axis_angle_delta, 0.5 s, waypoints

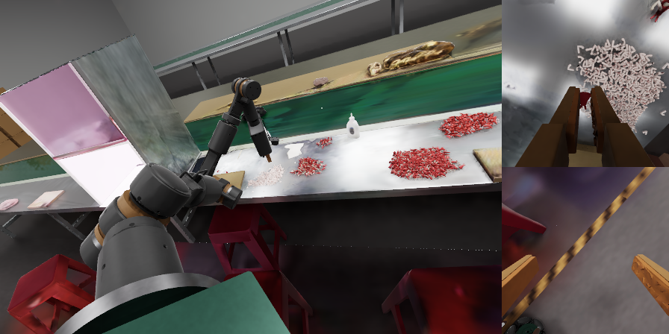R 489 -421 -325, 48 0 -88, -4 -100 -2, 72. L 466 723 53, 1 -1 -100, -40 -92 1, 7. Base. Head 63 49. Camera 207 42 545, 21 80 -56, 82 -46 -34

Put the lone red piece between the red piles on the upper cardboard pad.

right position: 0.0 0.0 0.0; rotation: 0.01 0.54 0.84 0.1
left position: -11.3 6.3 -0.2; rotation: -0.01 0.00 1.00 25.1; gripper: 0.1
base: 0.0 0.0 0.0
head: 0.0 0.1
